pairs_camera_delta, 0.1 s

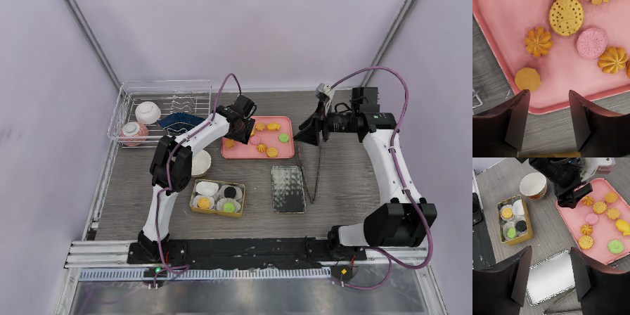R 200 -82 808, -87 -8 48, 41 -66 63, 50. L 6 -79 1053, 14 3 99, 94 31 -14, 52. Camera 944, -2 -50 -86

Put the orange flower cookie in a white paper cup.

R: position x=+0 y=+0 z=+0 rotation rx=-0.1 ry=+0.0 rz=+0.0 grip=-1 | L: position x=+6 y=-25 z=+21 rotation rx=-0.1 ry=+3.8 rz=+1.5 grip=-1
